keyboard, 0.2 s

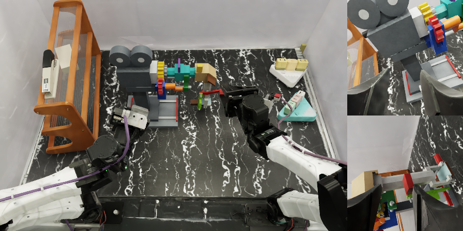R 148 726 533, -13 27 96, 8 96 -26, 45. L -144 647 422, 20 -7 98, 92 36 -16, 43. Camera 921, -3 85 52, 100 4 0

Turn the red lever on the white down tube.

-
